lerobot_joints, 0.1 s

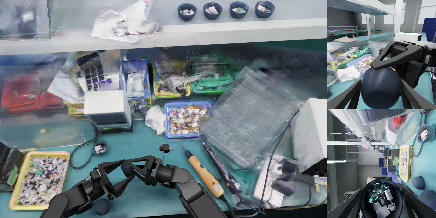R joints -9 0 29 -64 -94 18 43, 386 99 175, 34 94 -1, 0 -1 -100, 61. L joints 5 -28 -24 74 9 -42 28, 373 117 179, 50 -87 0, -87 -50 0, 59. Camera 111 13 940, 54 -4 -84, -7 -100 0
{"right_j1.pos": -9.1, "right_j2.pos": 0.0, "right_j3.pos": 28.7, "right_j4.pos": -63.9, "right_j5.pos": -94.4, "right_j6.pos": 17.7, "right_j7.pos": 42.8, "right_grip.pos": 61, "left_j1.pos": 5.0, "left_j2.pos": -27.6, "left_j3.pos": -24.5, "left_j4.pos": 74.5, "left_j5.pos": 9.3, "left_j6.pos": -42.5, "left_j7.pos": 28.0, "left_grip.pos": 59}

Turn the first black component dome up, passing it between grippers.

{"right_j1.pos": -9.1, "right_j2.pos": 0.0, "right_j3.pos": 28.7, "right_j4.pos": -63.9, "right_j5.pos": -94.4, "right_j6.pos": 17.7, "right_j7.pos": 42.8, "right_grip.pos": 50, "left_j1.pos": 5.0, "left_j2.pos": -27.6, "left_j3.pos": -24.5, "left_j4.pos": 74.5, "left_j5.pos": 9.3, "left_j6.pos": -42.5, "left_j7.pos": 28.0, "left_grip.pos": 47}
